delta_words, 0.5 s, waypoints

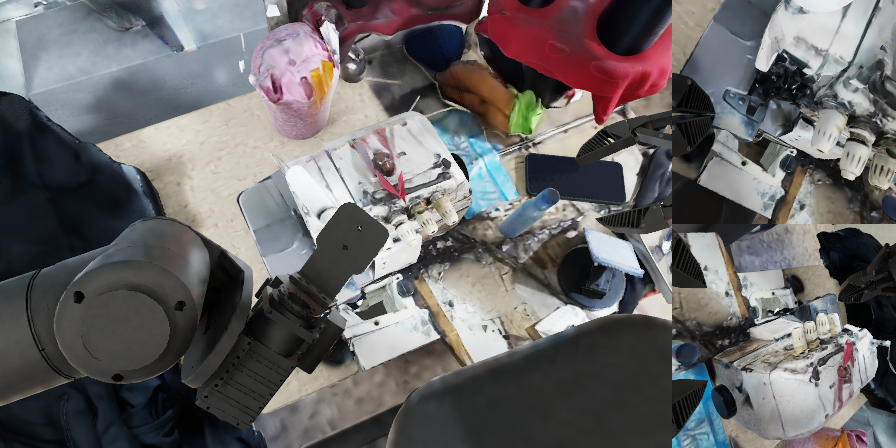R 294 498 232, -74 67 -8, -11 0 99, 73. L -19 563 114, 15 93 33, 78 9 -62, 0. Camera 698, 0 93 36, 100 0 0

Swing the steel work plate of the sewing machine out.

R right 0 tipaway 0 open 1 L right 75 down 14 away 35 tipaway 7 cw 7 tipleft 2 open 1
